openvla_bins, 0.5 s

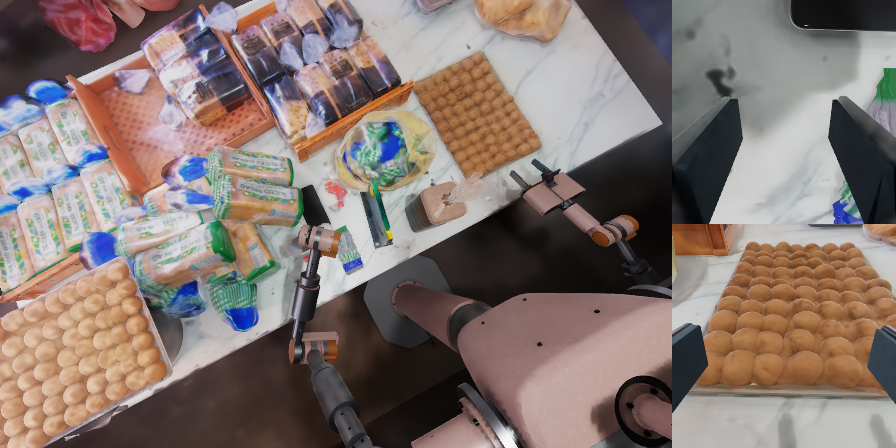R 622 -182 953, -43 -75 50, 89 -46 7, 78. L -73 66 984, 1 13 99, 89 -46 5, 41. Camera 1048, 0 -14 -99

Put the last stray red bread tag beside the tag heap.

128 128 128 128 128 128 253 108 165 157 129 127 117 150
